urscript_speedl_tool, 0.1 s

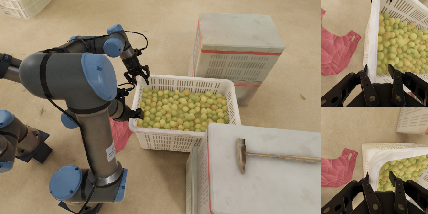R -96 791 706, 37 88 -30, 92 -39 -1, 56. L -114 787 484, 37 88 30, 92 -38 0, 57. Camera 1073, 0 82 57, 100 0 0

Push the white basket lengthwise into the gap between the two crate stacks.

speedl(in_tool([0.000, -0.027, -0.008, 0.00, 0.00, 0.00]), a=5) # right
rq_move(91) # right
speedl(in_tool([0.002, 0.007, -0.005, 0.00, 0.00, 0.00]), a=5) # left
rq_move(91) # left
